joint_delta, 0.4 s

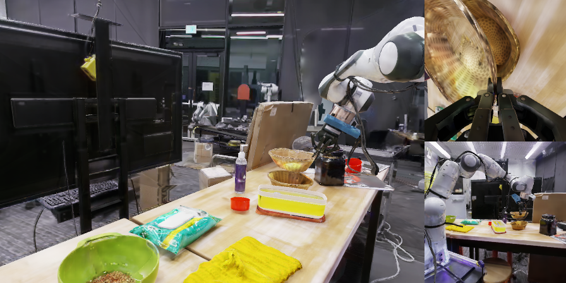R joints -28 25 -14 -92 37 118 -6, 595 -373 175, 33 25 -91, -73 -54 -42, 5. Camera -21 611 420, 80 -58 -18, -58 -81 3

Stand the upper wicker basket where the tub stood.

R505482502474496507484495
